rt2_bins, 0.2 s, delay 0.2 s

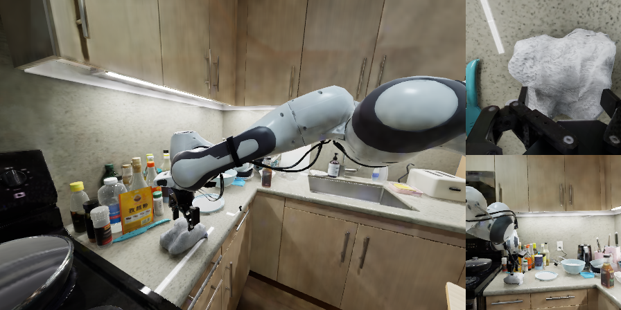R 753 268 63, 10 2 -99, -97 -23 -11, 87. Camera 268 438 434, 76 -62 -21, -63 -77 3

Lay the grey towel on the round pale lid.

0 128 128 123 128 128 129 1
